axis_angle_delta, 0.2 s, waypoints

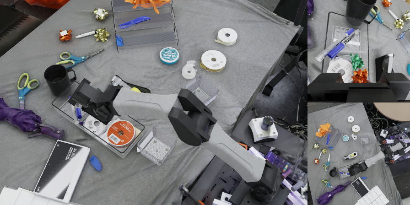R 557 55 66, 49 -30 -82, 1 -94 35, 31. Camera 55 479 1151, 32 -43 -85, -80 -59 0

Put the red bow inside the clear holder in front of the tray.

position: -0.2 -0.1 -0.2; rotation: 0.04 1.00 0.00 0.6; gripper: 2.5
